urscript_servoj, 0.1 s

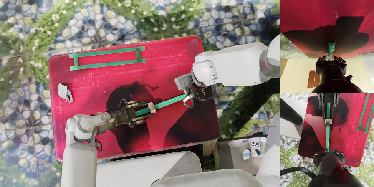R joints 36 65 -125 90 48 -14 -22, 412 -195 33, -2 6 -100, 97 26 0, 5. L joints 66 -85 -23 -81 -158 3 -65, 377 -41 21, 22 -84 -50, 97 26 0, 40. Camera 120 35 1357, 23 -3 -97, -14 -99 0
servoj([0.6261, 1.1361, -2.1826, 1.5642, 0.8428, -0.2424, -0.3914]) # right
rq_move(240) # right
servoj([1.1440, -1.4832, -0.3979, -1.4149, -2.7514, 0.0569, -1.1383]) # left
rq_move(139) # left

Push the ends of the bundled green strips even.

servoj([0.6203, 1.0957, -2.1933, 1.5270, 0.7964, -0.2018, -0.4152]) # right
rq_move(242) # right
rq_move(169) # left
